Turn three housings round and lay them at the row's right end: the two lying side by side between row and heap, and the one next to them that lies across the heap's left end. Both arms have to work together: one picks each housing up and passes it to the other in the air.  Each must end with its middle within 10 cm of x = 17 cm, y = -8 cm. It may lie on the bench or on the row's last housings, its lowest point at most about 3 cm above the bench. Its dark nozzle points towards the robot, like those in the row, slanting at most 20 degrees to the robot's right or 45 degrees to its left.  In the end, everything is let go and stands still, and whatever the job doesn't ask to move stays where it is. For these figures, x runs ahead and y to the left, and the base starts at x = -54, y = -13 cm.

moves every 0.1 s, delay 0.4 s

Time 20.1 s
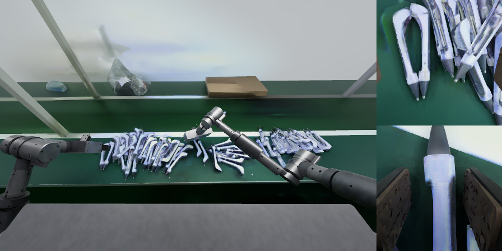C546 R508668382484590540594501535034e594613300 L389631341499585553600502500078e383621228 E500547

R505499489
R506499489
R505499489
R505499490
R505500490
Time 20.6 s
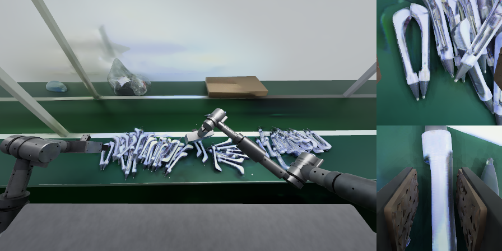C546 R509667377484590540593501536025e596615297 L389631341499585553600502500078e383621228 E500547

R505500489
R505501489
R505501489
R504505491
R503509493
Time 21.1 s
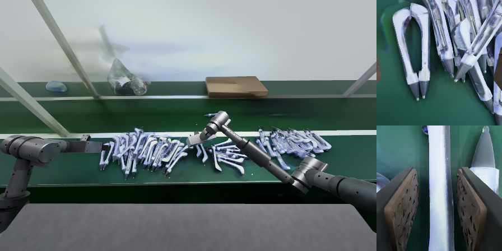C546 R512667371484590540593501536024e599617294 L389631341499585553600502500078e383621228 E500547

R502506496499500500488
R501502499500500500488
R500500499500500500495
hold
hold
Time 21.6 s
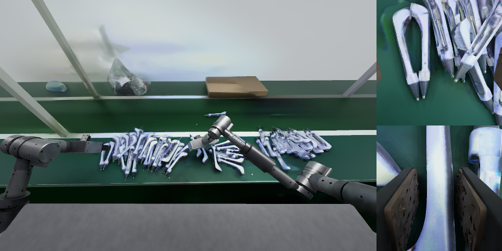C546 R514669367484591539594501535021e602618290 L389631341499585553600502500078e383621228 E500547

R500486500500500500506
R500473500
R499470499500498500500
R499472497500497500500
R499482495500490500500
R498489495500484500500
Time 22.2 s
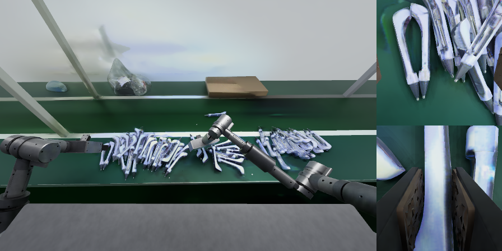C546 R515667366485591539594500535017e602618291 L389631341499585553600502500078e383621228 E500547

R499492494500484500500
R498492493500484500500
R498493492500483500500
R499493493500483500500
R499493493500483500500
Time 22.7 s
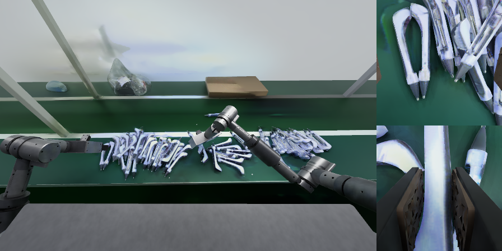C546 R514655364478591536586501551017e605616295 L389631341499585553600502500078e383621228 E500547

R498492493500483500500
R498491492500484500500
R499491493500484500500
R499492493500483500500
R498492493500483500500
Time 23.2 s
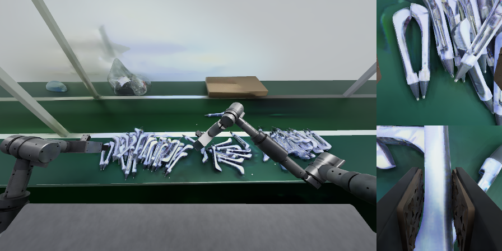C546 R513651360468591527565500576017e612613298 L389631341499585553600502500078e383621228 E500547

R498492493499483501500
R499492493499483500500
R499491493500483500500
R498491493500483500500
R499492493500484500500
